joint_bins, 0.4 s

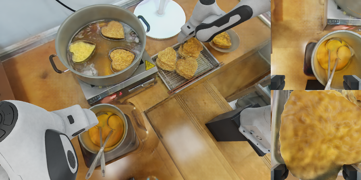R joints -24 49 18 -109 -31 152 -122, 594 -417 93, -2 0 -100, -6 100 0, 76. L joints 0 -38 0 -159 1 121 44, 329 370 429, -1 2 -100, 0 -100 -2, 78. Camera 212 206 928, 28 -16 -95, -50 -87 0

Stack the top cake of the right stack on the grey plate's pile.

128 128 128 128 128 129 128 255 128 128 128 128 128 128 128 255
